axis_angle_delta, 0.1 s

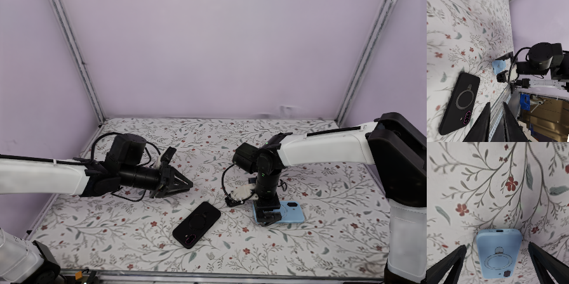R 229 -129 32, 2 -1 -100, 100 8 2, 94. L 225 89 142, 17 -87 -46, -19 -49 85, 22. Camera -178 3 643, 76 2 -64, 2 -100 -1

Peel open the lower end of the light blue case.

right position: -0.2 -0.3 0.5; rotation: -0.97 -0.11 -0.23 7.0; gripper: 9.4
left position: -0.8 -1.3 0.3; rotation: 0.00 0.81 -0.59 5.0; gripper: 2.1
